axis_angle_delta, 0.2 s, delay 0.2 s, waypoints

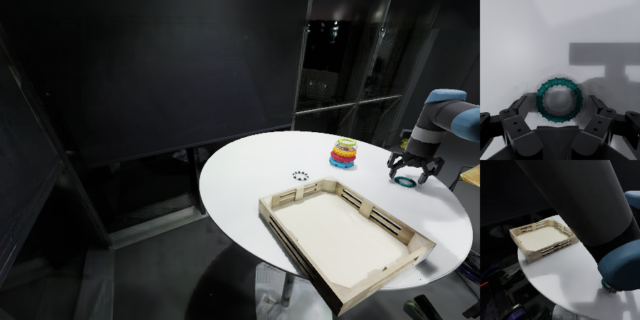R 490 -240 21, 0 -1 -100, -82 -57 0, 74. Camera 292 558 430, 76 -43 -49, -50 -87 -2

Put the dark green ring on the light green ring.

position: 0.0 0.0 -0.7; rotation: 0.81 0.42 0.40 0.5; gripper: 7.3
